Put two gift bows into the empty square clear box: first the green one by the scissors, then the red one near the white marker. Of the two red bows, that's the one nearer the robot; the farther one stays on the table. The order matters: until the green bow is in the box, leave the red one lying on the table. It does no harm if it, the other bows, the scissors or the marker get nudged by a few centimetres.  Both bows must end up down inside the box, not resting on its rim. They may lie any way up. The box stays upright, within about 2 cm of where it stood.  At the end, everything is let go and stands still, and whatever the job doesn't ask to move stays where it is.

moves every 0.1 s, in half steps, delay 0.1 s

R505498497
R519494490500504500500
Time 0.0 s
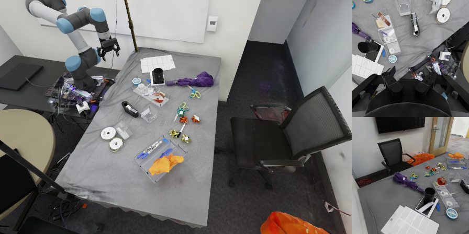C552 R391681511498600501420499439085

R541488474500508500500
R571482457500514500500
R603476440500518500500
R636476422500524500500
R668482407500528500500
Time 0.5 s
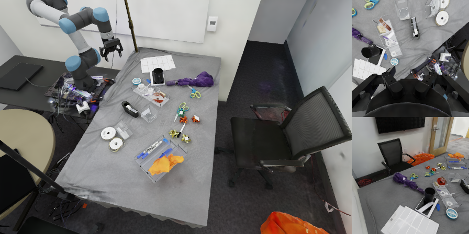C552 R399679506498600501418499443085

R697494394498532499500
R721512383498536499500
R743536376498540499500
R692536404500532500500
R703558402500534500500
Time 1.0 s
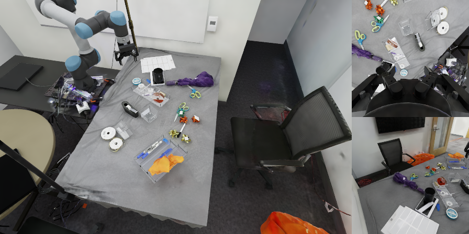C552 R428678490499600500409499458085

R714582401500534500500
R670572424500528500500
R691598418500530500500
R703626418500534500500
R663606436500528500500
